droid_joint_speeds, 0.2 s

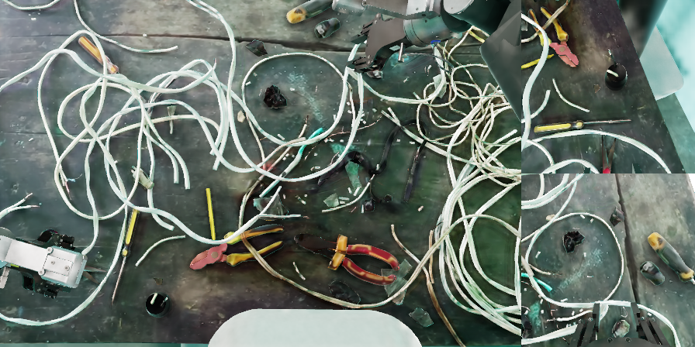R joints 63 34 -66 -61 15 30 64, 551 -118 96, 12 48 -87, 97 -25 0, 37. L joints -23 100 60 -110 -14 -17 -56, 208 348 71, -11 -38 -92, -96 29 0, 53. Camera 111 50 1085, 23 -1 -97, -2 -100 0

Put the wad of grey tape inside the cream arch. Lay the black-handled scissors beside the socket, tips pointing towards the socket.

[-0.29, 0.30, 0.09, 0.05, 0.09, -0.29, -0.17, 0.48, -0.07, -0.38, -0.19, 0.69, 0.37, -0.54, -0.41, 0.27]
